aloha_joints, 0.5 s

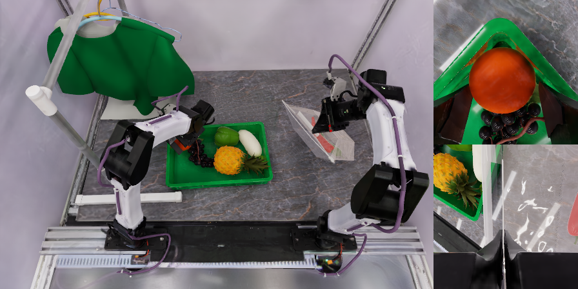R joints -13 85 82 -69 -38 -25, 298 -275 213, 36 55 -75, 41 -82 -40, 1. L joints -32 111 75 -46 -35 -79, 358 166 43, 40 43 -81, 77 -64 3, 83. Camera -178 10 942, 50 3 -87, 1 -100 -3
[-0.553, 1.939, 1.315, -0.800, -0.616, -1.386, 0.99, -0.232, 1.492, 1.428, -1.203, -0.664, -0.439, 0.02]

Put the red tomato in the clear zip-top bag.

[-0.541, 1.950, 1.311, -0.797, -0.631, -1.369, 1.00, -0.232, 1.492, 1.428, -1.203, -0.664, -0.439, 0.00]
